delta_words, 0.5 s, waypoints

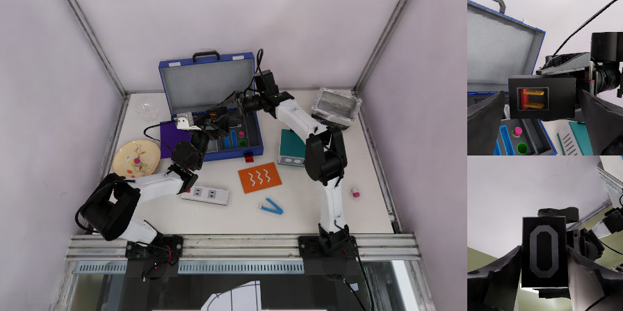R -65 700 573, -97 24 -8, 24 79 -56, 46. L -83 693 555, 24 -25 94, 81 -48 -34, 84. Camera 962, -2 86 50, 100 3 0

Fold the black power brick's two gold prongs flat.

R right 0 close 46 L left 1 up 3 near 1 tipaway 0 close 1
